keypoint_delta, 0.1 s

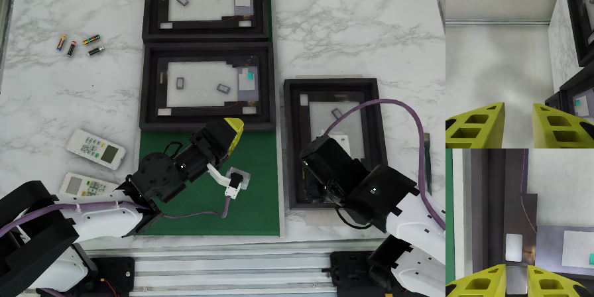R 174 788 181, -11 93 34, 99 11 3, 15. L 11 687 261, 76 2 65, -2 100 0, 20. Camera 856, -2 95 30, 100 3 0

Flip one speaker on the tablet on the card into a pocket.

R494511506499495512487495514 L498503500500507499501498500
